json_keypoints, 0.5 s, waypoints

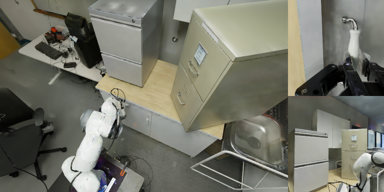R 646 206 -86, 71 6 -70, -70 -5 -71, 13. Camera 102 -346 1116, 49 28 -82, 50 -87 0
{"arm": {"points": [560.6, 199.4, -2.0, 657.1, 207.2, -74.7, 634.0, 205.7, -98.1]}}

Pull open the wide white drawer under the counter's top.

{"arm": {"points": [498.8, 191.6, -1.4, 590.3, 199.3, -79.3, 576.2, 198.2, -93.4]}}
